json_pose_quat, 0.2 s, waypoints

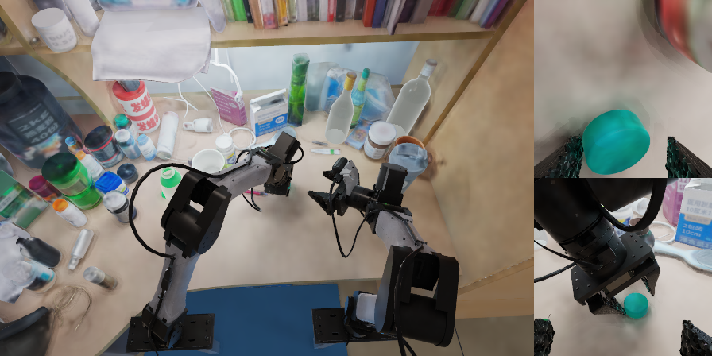R 326 -162 150, 56 77 -32, 79 -61 -8, 76. L 409 -77 23, 31 -23 -92, 91 -22 36, 53. Camera -88 -14 897, 51 -1 -86, -4 -100 -1
{"right": {"position": [0.326, -0.162, 0.150], "rotation": [0.286, -0.739, -0.337, -0.509], "gripper": 0.076}, "left": {"position": [0.409, -0.077, 0.023], "rotation": [0.190, 0.779, 0.595, 0.054], "gripper": 0.053}}

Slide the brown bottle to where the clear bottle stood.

{"left": {"position": [0.394, -0.069, 0.045], "rotation": [0.180, 0.785, 0.591, 0.047], "gripper": 0.054}}
